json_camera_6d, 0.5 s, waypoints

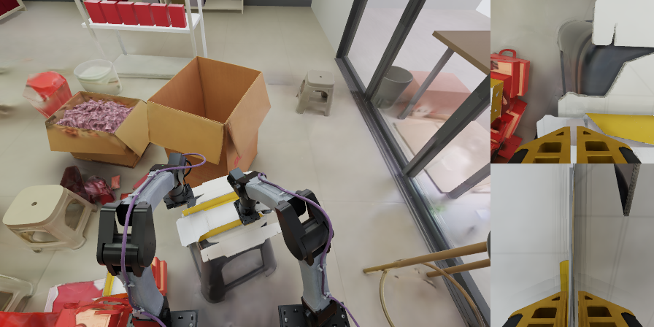R 2 217 882, -5 65 76, 38 71 -59, 3. L -246 151 880, -8 50 86, 92 -30 26, 0. Camera 1345, 2 -63 -77
{"right": {"position": [0.002, 0.217, 0.882], "rotation": [0.922, -0.259, 0.289, 0.384, 0.712, -0.588], "gripper": 0.003}, "left": {"position": [-0.246, 0.151, 0.880], "rotation": [-0.385, -0.815, 0.433, 0.919, -0.297, 0.260], "gripper": 0.000}}

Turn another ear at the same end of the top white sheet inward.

{"right": {"position": [0.002, 0.217, 0.882], "rotation": [0.922, -0.259, 0.289, 0.384, 0.712, -0.588], "gripper": 0.000}, "left": {"position": [-0.251, 0.160, 0.911], "rotation": [-0.386, -0.834, 0.394, 0.919, -0.310, 0.244], "gripper": 0.000}}
